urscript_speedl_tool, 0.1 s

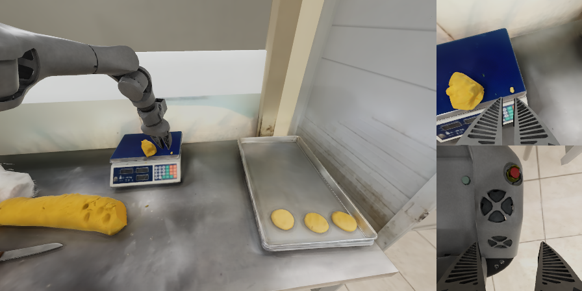R 254 1049 -76, 0 100 -2, 100 0 1, 119. L -238 469 643, 1 94 34, 99 4 -15, 22. Base. Camera 648, 0 59 81, 100 0 0

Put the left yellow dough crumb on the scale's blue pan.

speedl(in_tool([0.000, 0.000, 0.000, 0.00, 0.00, 0.00]), a=5) # right
rq_move(2) # right
speedl(in_tool([-0.291, -0.042, 0.105, -0.10, -0.40, 0.80]), a=5) # left
rq_move(205) # left
set_base([0.000, 0.000, 0.00])
